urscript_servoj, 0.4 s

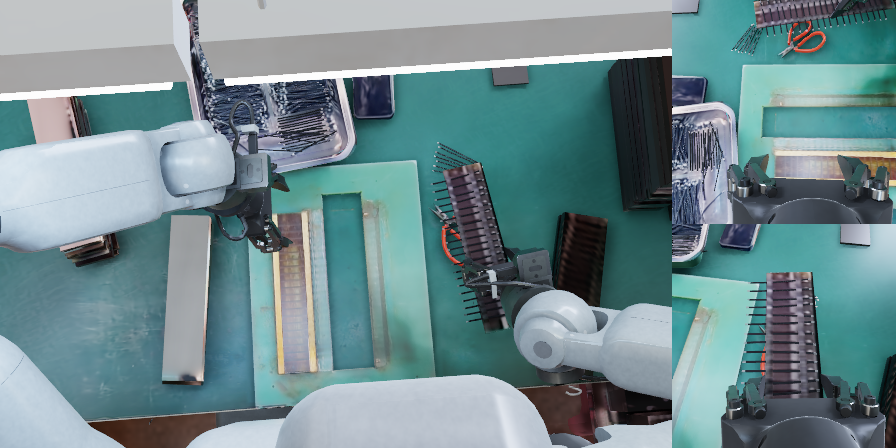R joints 43 9 -123 139 101 -6 49, 306 -249 101, 46 7 -89, 16 -99 0, 64. L joints -64 -63 117 -114 -79 22 21, 369 56 201, 0 -35 -94, -100 0 0, 79. Camera 115 3 1313, 21 -2 -98, -7 -100 0
servoj([0.7427, 0.1594, -2.1538, 2.4216, 1.7601, -0.1019, 0.8534]) # right
rq_move(72) # right
servoj([-1.1211, -1.0929, 2.0480, -1.9824, -1.3823, 0.3778, 0.3598]) # left
rq_move(29) # left

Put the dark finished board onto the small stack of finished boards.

servoj([0.6627, 0.0982, -2.1740, 2.4325, 1.8487, 0.1734, 1.0075]) # right
rq_move(126) # right
servoj([-1.1306, -1.1042, 2.0600, -1.9831, -1.3888, 0.3701, 0.3577]) # left
rq_move(28) # left
